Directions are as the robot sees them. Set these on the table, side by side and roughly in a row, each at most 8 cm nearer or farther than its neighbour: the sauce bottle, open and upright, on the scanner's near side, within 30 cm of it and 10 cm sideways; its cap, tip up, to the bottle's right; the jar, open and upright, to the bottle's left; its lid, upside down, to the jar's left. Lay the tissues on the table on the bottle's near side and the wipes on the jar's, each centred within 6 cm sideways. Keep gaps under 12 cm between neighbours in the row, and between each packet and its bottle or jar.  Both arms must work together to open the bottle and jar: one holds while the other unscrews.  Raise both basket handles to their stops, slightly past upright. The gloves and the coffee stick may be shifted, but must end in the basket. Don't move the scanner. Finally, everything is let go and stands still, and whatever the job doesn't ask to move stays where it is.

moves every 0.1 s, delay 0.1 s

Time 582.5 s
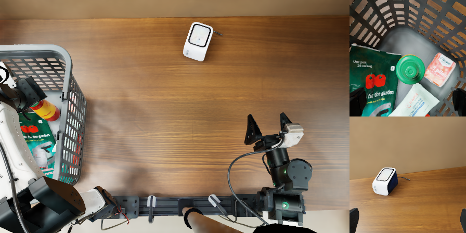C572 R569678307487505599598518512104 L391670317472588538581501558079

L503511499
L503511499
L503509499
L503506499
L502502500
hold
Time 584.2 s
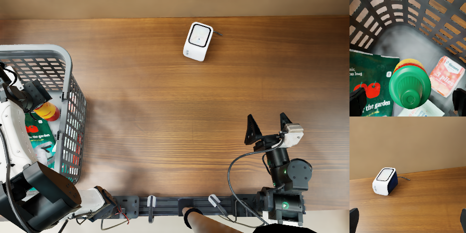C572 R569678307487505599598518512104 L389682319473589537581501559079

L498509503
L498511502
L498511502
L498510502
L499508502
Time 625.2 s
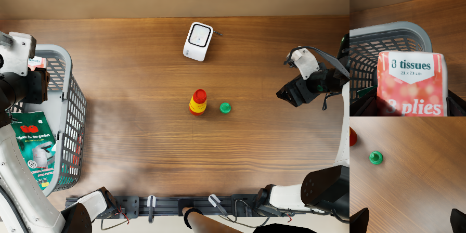C572 R584669327473591532579502562083 L422629315489576564598520493052

L523515495498496501500
L521518496498495500500
L521519497499495500500
L521519497499495500500
L521520497498495500500
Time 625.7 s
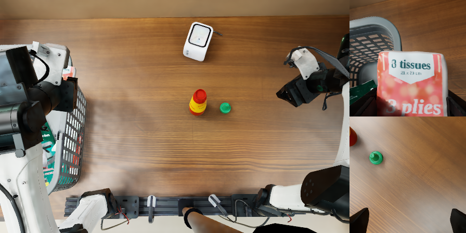C572 R584669327473591532579502562083 L436636313492577563598519490052

L520520498499495500500
L519521498499495501500
L519521498499496501500
L519521498499496500500
L519521499499497500500
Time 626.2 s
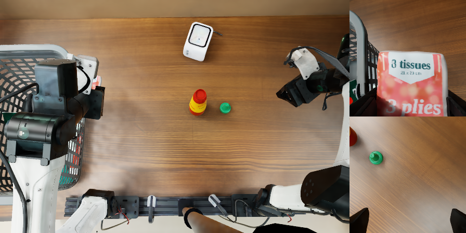C572 R584669327473591532579502562083 L449645312495578562598517487052

L519521499499497500500
L519521499499498500500
L520521499499499500500
L520522498499500500500
L520522498499501500500
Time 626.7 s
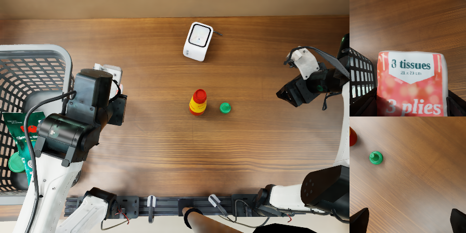C572 R584669327473591532579502562083 L460654311499580561597514483052

L520522498499502500500
L520522499499503500500
L520523498499504500500
L521523498499505500500
L521524497498506500500
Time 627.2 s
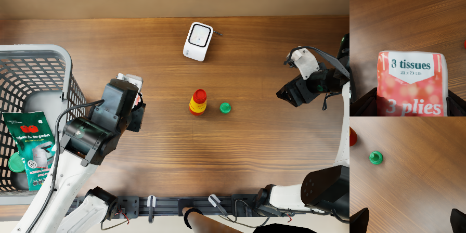C572 R584669327473591532579502562083 L470662310506580559596511475052

L522525497498508499500
L523526497497510498500
L525528496496512498500
L526529495495514498500
L527531494495517499500
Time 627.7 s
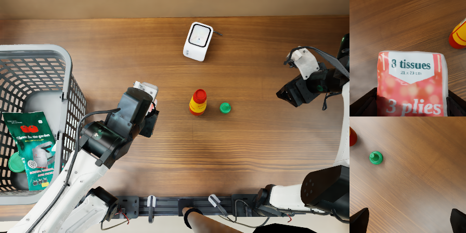C572 R584669327473591532579502562083 L481672309516580557593507464052

L527533493494519499500
L527534492494521499500
L527534491494522499500
L527534490494522499500
L528533490494522499500
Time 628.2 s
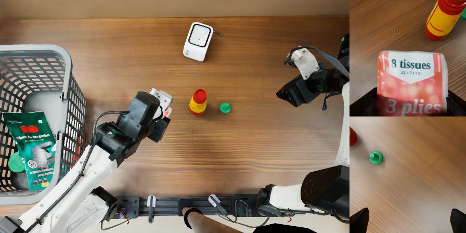C572 R584669327473591532579502562083 L490683308532581549584500445052

L528533490495522498500
L529532489495521498500
L528533488495520499500
L528532489495519499500
L527532489495518499500
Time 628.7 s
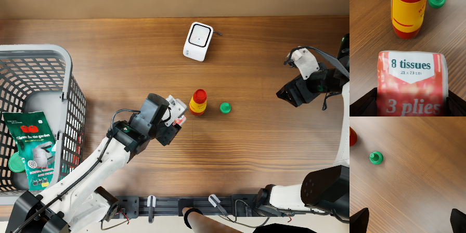C572 R584669327473591532579502562083 L501694306545581537569494428052

L527531489495516499500
L528531488495514499500
L528531488495512500500
L527531489496510500500
L526531490496507501500
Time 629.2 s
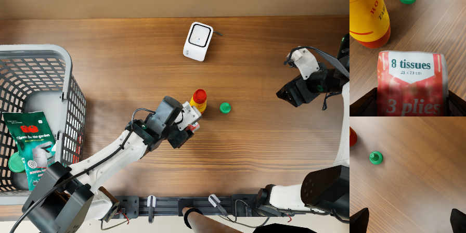C572 R584669327473591532579502562083 L513704304553581526556490418052

L523531491496505501500
L515524492496503502500
L510523494496502502500
L509521497
L509522497
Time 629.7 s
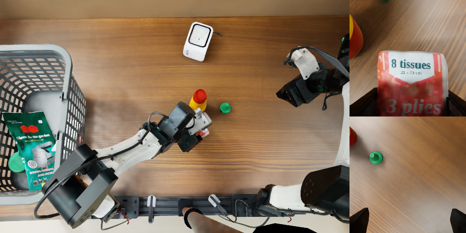C572 R584669327473591532579502562083 L521713302555581521551488415052

L507521496497501501500
L504519496
L501519496498500502500
L500520495497501503500
L500520495497501503500
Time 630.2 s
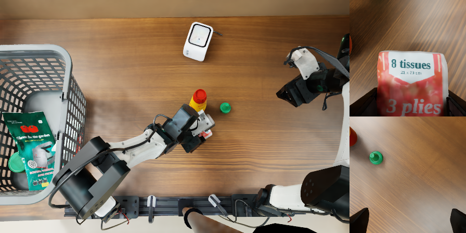C572 R584669327473591532579502562083 L524717302556581520550487414052

L500519496498500502500
L500517496
L498515496498500503500
L497513496497500503500
L498511497498500503500
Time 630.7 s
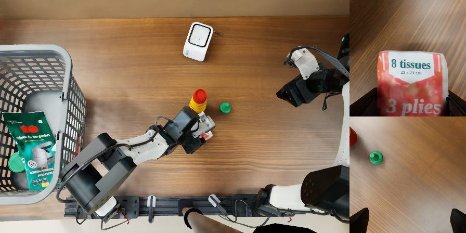C572 R584669327473591532579502562083 L524720302556581520550487414052

L498510497498500502500
L498510497498500502500
L498510497498500503500
L498508498
L499504499
L499502500
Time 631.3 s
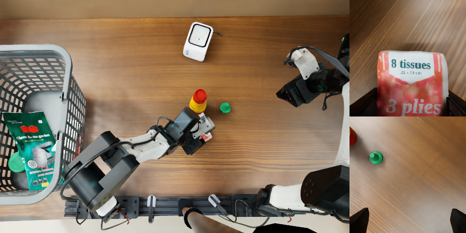C572 R584669327473591532579502562083 L524722301555582518550486414052

hold
hold
hold
hold
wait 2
L500499501500500499524
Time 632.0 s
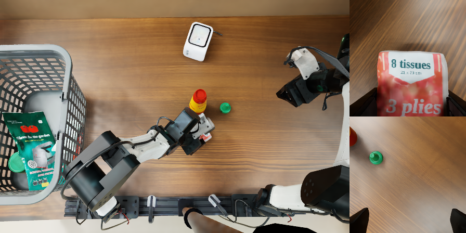C572 R584669327473591532579502562083 L524723301554582518550486414052

L501499501500500499524
L501499500500500500513
L500499500
L501499501
hold
L500486500
L499473500
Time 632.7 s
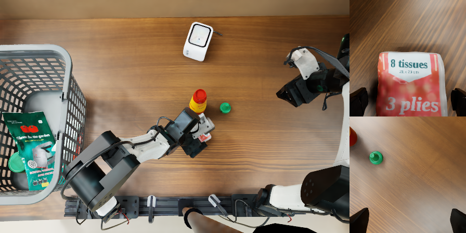C572 R584669327473591532579502562083 L523723300553583517550486415076

L501458503502500497500
L505446508505500494500
L495439509506494493500
L481438506504489493500
L470435507505486492500
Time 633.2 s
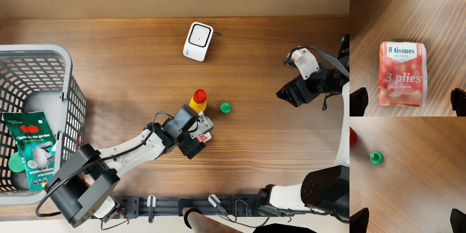C572 R584669327473591532579502562083 L520711297551585516552485416076

L464435512507485491500
L461437513508487491500
L461438512508490491500
L462437512509492489505
L466432512511495488505
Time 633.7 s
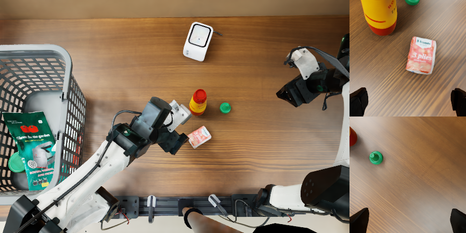C572 R584669327473591532579502562083 L503689300552580530566484427077

L467434509511496488500
L469438507511498490500
L470446504510498491500
L471451502510498492500
L473458500509499494500
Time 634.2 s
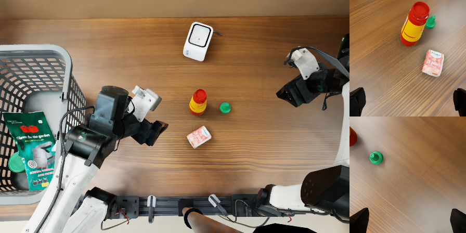C572 R584669327473591532579502562083 L486669304554572543574482436080

L475461499509499495500
L476464498509499496500
L476466498509498496500
L475467497509498497500
L475469497509498497500
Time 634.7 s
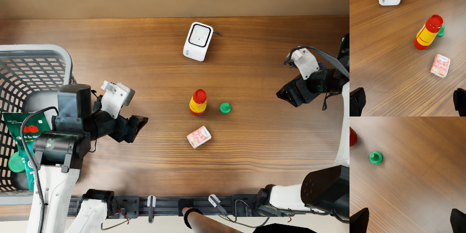C572 R584669327473591532579502562083 L473660304552569550580481443080

L475470496509498498500
L475471496509498498500
L474473496508497499500
L474475496508497500500
L474477496508497500500
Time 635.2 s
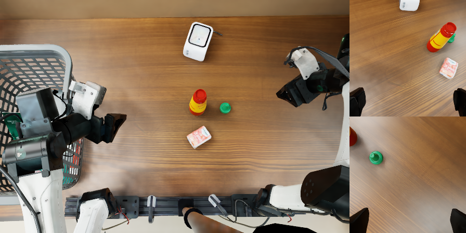C572 R584669327473591532579502562083 L459652302546567558586480454080

L473478496508497501505
L472480497507497501505
L472481498507497502500
L472482498507496503500
L472483497506496503500
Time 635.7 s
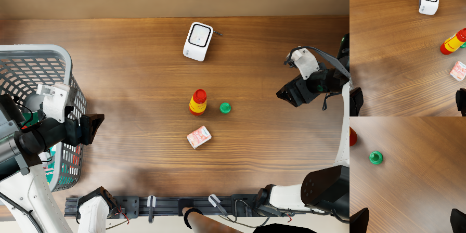C572 R584669327473591532579502562083 L445648300538567563592480466085

L471485496506495503500
L470485496506495504500
L470487496505495504500
L470487497505496504500
L469489497504495504500
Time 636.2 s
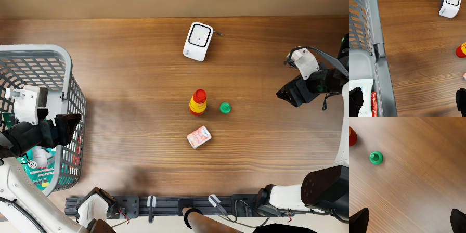C572 R584669327473591532579502562083 L431646297529569566596480479085

L469491498504495504500
L469492497503495504500
L469495497502495504500
L468499497501495504500
L468502497500495504500
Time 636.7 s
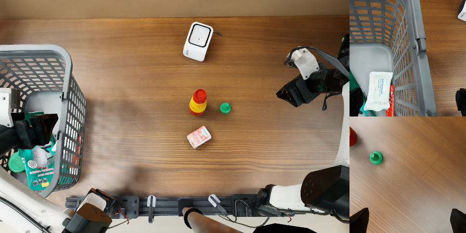C572 R584669327473591532579502562083 L417647296521571568598481490085

L468506497498496505500
L467509498497496506500
L471515499496498506500
L474519499495499505500
L480525500494501504500
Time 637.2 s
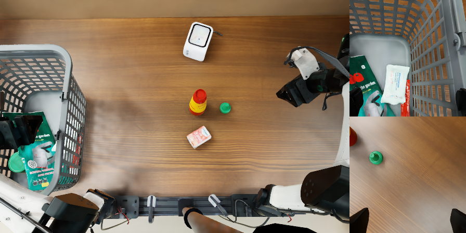C572 R584669327473591532579502562083 L405652296515575565598483497085

L485531500493502502500
L491536500492503501500
L495537501491504500500
L498537502491505501500
L500537503491505501500
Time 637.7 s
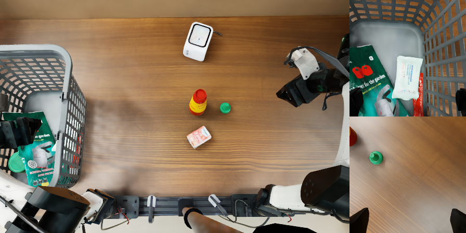C572 R584669327473591532579502562083 L399664296514581556599484498085

L501537502491505501500
L502537501490505501500
L503538501490504502500
L504538500490503502500
L506538499489502502500
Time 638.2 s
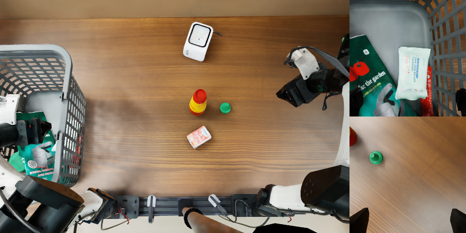C572 R584669327473591532579502562083 L399679299516588545599486493085

L507538499489501502500
L505527498492500502500
L505524496492499502500
L505522497493499502500
L507523498493500502500
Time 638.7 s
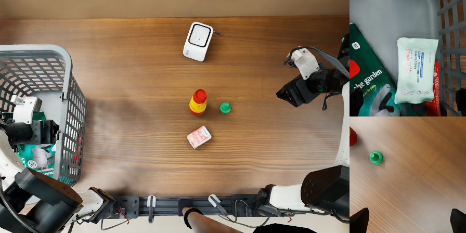C572 R584669327473591532579502562083 L401690299514592536599488492085

L505517497494499501500
L504515497495499501500
L503514498496499501500
L505514498496500501500
L505514498496500501500
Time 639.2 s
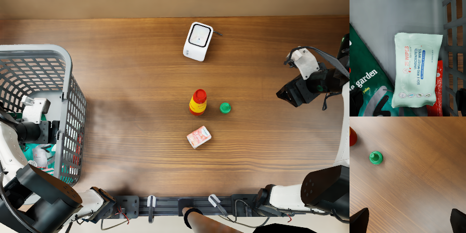C572 R584669327473591532579502562083 L403696299511595529599491492085

L504513498496499501500
L504513498496499500500
L504513497496499500500
L504510497
L503507497
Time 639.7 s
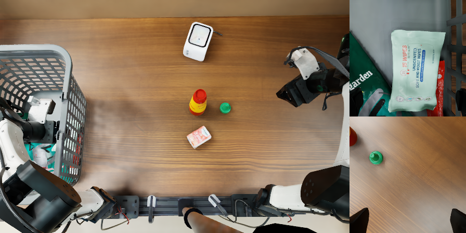C572 R584669327473591532579502562083 L404700299510596525599492492085

L502504498
L502504499
L502504499
L502503499
L501502499
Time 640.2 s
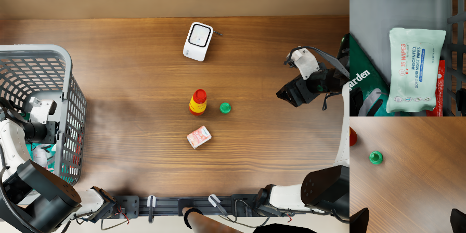C572 R584669327473591532579502562083 L404701299510597524599492493085

hold
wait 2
L501509502500501499500
L501518504500502497500
L504525505499502496500
L505524505500502496500
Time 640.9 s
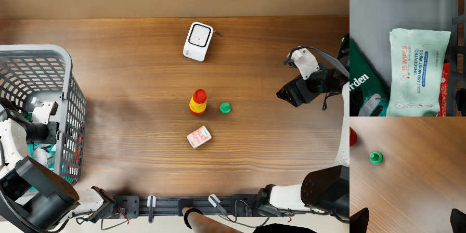C572 R584669327473591532579502562083 L404705300510597523599491493085

L506516504501502497500
L505512504
L505510506
L505510506
L506508504
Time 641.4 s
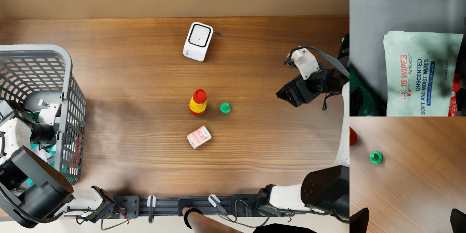C572 R584669327473591532579502562083 L405713301512597522599490491085

L505507503
L505507504
L505508504
L505510503
L504508502
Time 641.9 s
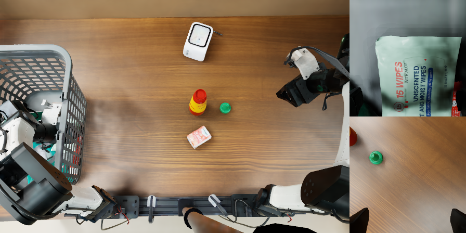C572 R584669327473591532579502562083 L405716302512597523599490491085

L503503501
L502500502
L502500502
L502500502
L502500502
L502499502
L502499502
L502499502
hold
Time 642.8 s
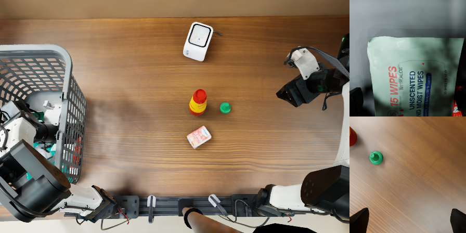C572 R584669327473591532579502562083 L406717302513596523599489491085

hold
hold
hold
L499500500500500501495
L499500500500500501495
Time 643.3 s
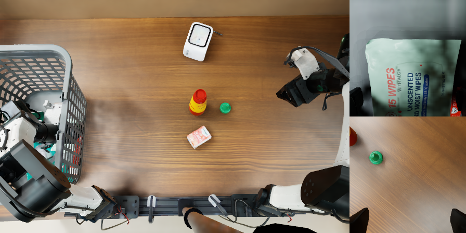C572 R584669327473591532579502562083 L406717303514596524599488491084

L499500499500500500494
L499500499500499500494
L499500499500500500494
L499500499500500500494
L500500499500500500494
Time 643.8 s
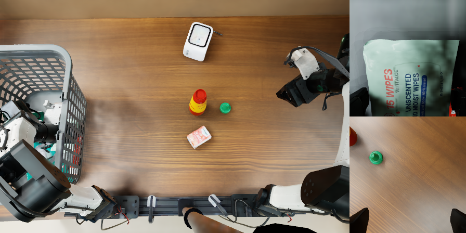C572 R584669327473591532579502562083 L406717303514596524599488491073

L500500500500500500494
L500500500500500500494
L500500500500500500494
L500500500500500500494
L500500500500500500494
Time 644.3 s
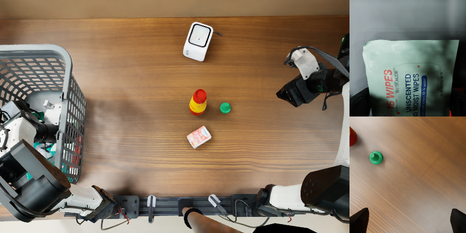C572 R584669327473591532579502562083 L406717303514596524599488491066

L500500500500500500495
L500500500500500500495
L499476500500500501507
L499453501500499502500
L492431507504499506500
L481417517510499512500
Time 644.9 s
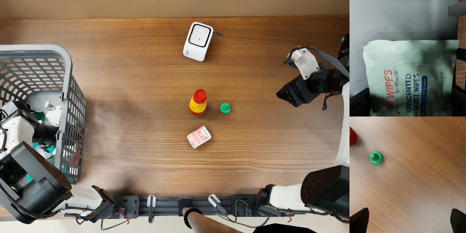C572 R584669327473591532579502562083 L409712299519596518598482492066

L481416516510499513500
L484419513508498513500
L484421511508498514500
L483420511509497516500
L483419509509497517500
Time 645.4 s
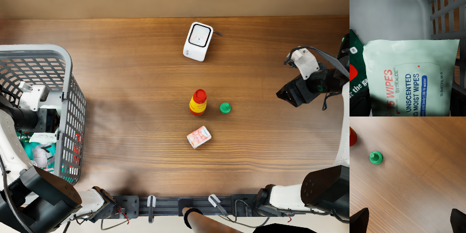C572 R584669327473591532579502562083 L405682304509596527599493492066

L484418508509497517500
L487418507510497518500
L489419507510498518500
L501424506509501518500
L509428506509503519500
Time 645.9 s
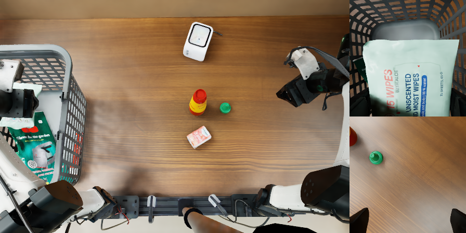C572 R584669327473591532579502562083 L401654308493593537599510494066

L518445504507505516500
L522458501505505514500
L525471497504505512500
L527474494504505512500
L529476491505505511500
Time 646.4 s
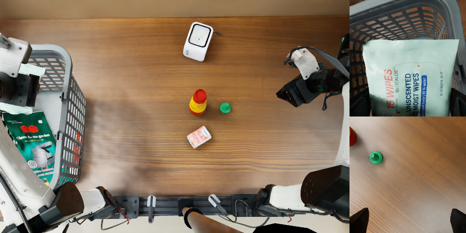C572 R584669327473591531579502562083 L412635312483587546594528482066

L529480490505505510500
L529488489504505509500
L528494490503505508500
L527496492502505508500
L526497492503504507500
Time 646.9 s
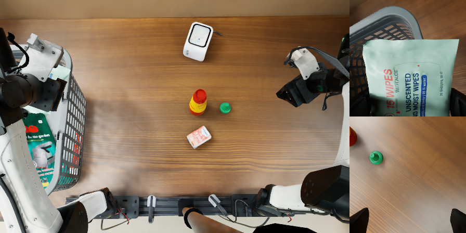C572 R584669327473591531579502562083 L428632311484584552588536470066

L525498493503504507500
L524499492503504507500
L523500492503505506500
L522502493503506506500
L522504493502507505500
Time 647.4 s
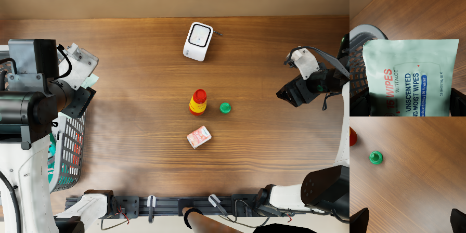C572 R584669327473591531579502562083 L442635310488583554581540457066

L523505494502507505500
L522508495502508504500
L521509495502509503500
L519512494501510502500
L519513494500511502500
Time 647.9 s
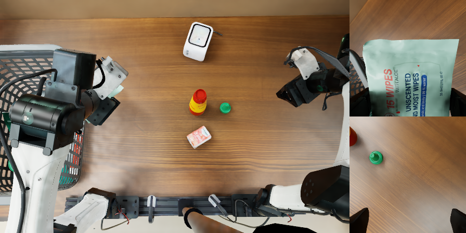C572 R584669327473591531579502562083 L455642309495585553572540443066

L519516494499513501500
L520517495498516500500
L519520495497518499500
L520521494496519498500
L519523493496520498500
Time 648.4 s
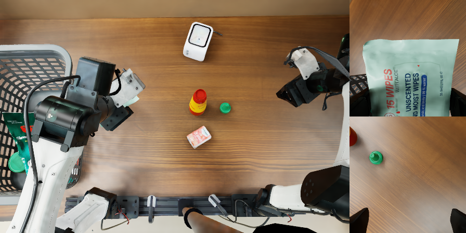C572 R584669327473591531579502562083 L463652308504588547562535430066

L518524494496521497500
L516525494495521496500
L515525494494522495500
L513526495494521495500
L513528496494521495500
